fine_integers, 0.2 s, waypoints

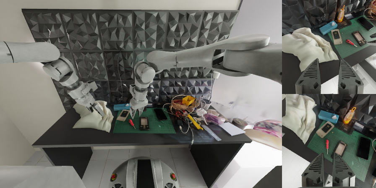R 275 55 123, 25 14 -96, 49 -87 0, 40. L 274 312 147, 31 -15 -94, -42 -91 0, 89. Base. Camera -241 25 553, 89 -1 -46, -1 -100 0
27467,5544,12288,-29374,-7776,-4302,3965,27437,31158,14718,29484,-6566,5156,8929,0,0,0

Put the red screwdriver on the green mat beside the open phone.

done
